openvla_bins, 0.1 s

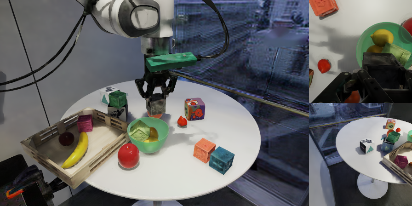R 8 -1 636, 2 88 47, -92 20 -33, 45. Camera 494, 0 -88 -48

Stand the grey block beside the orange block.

144 132 126 128 115 121 16
